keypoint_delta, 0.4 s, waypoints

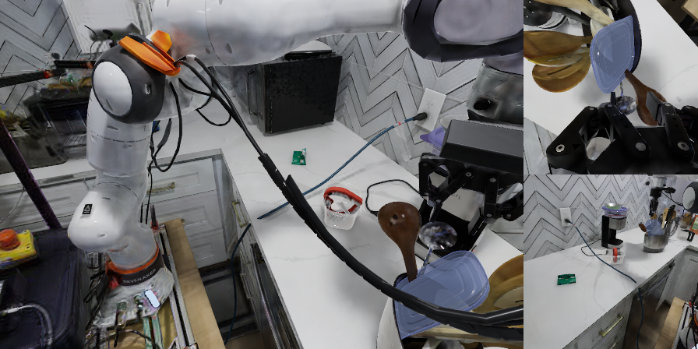R 279 287 283, 1 100 0, -85 1 53, 47. Camera 578, -1 57 82, 100 2 0

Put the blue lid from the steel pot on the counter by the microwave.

R531498478504500500493500500
